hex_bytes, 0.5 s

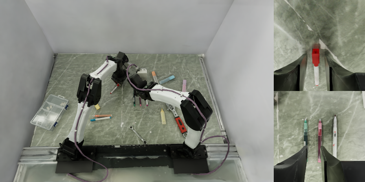R 44 867 531, -4 71 70, 100 0 6, 23. L -89 952 639, 14 97 21, 82 1 -57, 32. Camera 968, 3 85 52, 100 -3 0

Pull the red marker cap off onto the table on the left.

6C66F35F58758B2A13A2D8317FF7597EA805810FFF
